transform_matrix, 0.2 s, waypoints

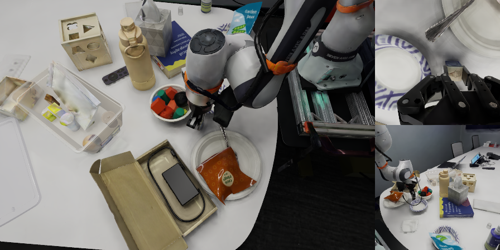R 429 243 30, 0 1 -100, 38 93 1, 30. Camera 440 581 666, 4 -45 -89, -100 -8 0
matrix: -0.926 0.378 0.003 0.429 0.378 0.926 0.005 0.243 -0.001 0.006 -1.000 0.030; gripper: 0.030

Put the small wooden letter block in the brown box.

matrix: -0.926 0.377 -0.002 0.429 0.377 0.926 0.001 0.243 0.002 0.000 -1.000 0.046; gripper: 0.000
